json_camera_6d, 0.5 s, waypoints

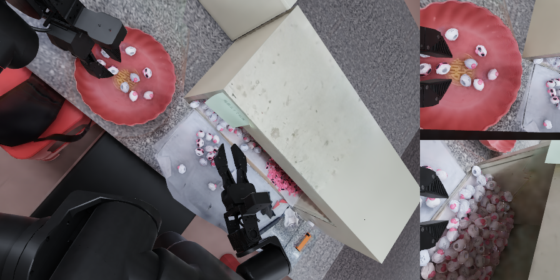R 53 27 780, -17 -86 47, 92 2 38, 35. L -243 -184 635, 8 14 99, -44 89 -9, 34. Camera 767, 38 9 -92
{"right": {"position": [0.053, 0.027, 0.780], "rotation": [0.339, -0.504, -0.794, 0.925, 0.023, 0.380], "gripper": 0.035}, "left": {"position": [-0.243, -0.184, 0.635], "rotation": [0.893, 0.430, -0.130, -0.443, 0.892, -0.094], "gripper": 0.034}}

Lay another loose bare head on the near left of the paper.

{"right": {"position": [0.118, 0.048, 0.818], "rotation": [0.565, -0.522, -0.639, 0.821, 0.430, 0.375], "gripper": 0.034}, "left": {"position": [-0.243, -0.184, 0.635], "rotation": [0.893, 0.431, -0.129, -0.443, 0.891, -0.093], "gripper": 0.034}}
